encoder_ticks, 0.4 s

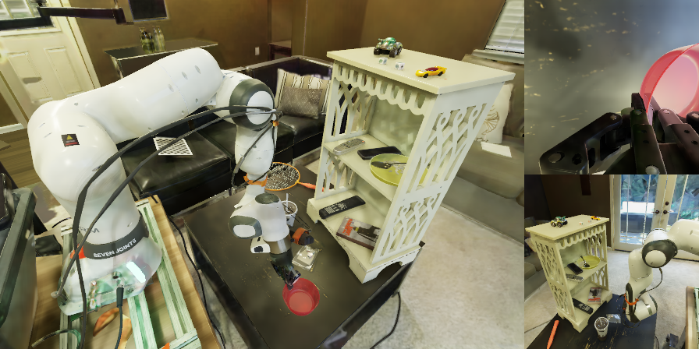R joints 8 73 -3 -119 52 202 130, 402 -118 87, 6 -32 -95, 12 -94 33, 4. Camera 83 -496 912, 41 70 -59, 86 -51 -2
2141,2880,2008,696,2640,4342,3528,4

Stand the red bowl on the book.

2175,2793,1961,690,2448,4323,3357,0
